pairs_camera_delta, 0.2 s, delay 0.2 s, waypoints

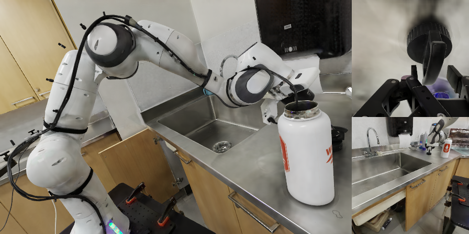R 464 36 516, 72 69 3, 36 -41 84, 47. Camera 400, -32 -90 -31

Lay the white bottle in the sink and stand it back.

position x=-74 y=-72 z=-14 rotation rx=-0.5 ry=+8.7 rz=-1.8 grip=+41
